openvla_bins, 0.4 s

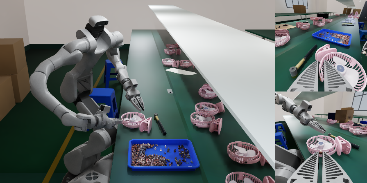R -107 182 1693, 54 8 84, 82 20 -54, 10. L 26 118 1847, 42 72 -55, -86 14 -48, 15. Base. Camera 847, 0 -94 -34

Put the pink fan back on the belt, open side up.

130 142 135 131 128 128 12 131 139 122 129 130 125 36 128 128 128
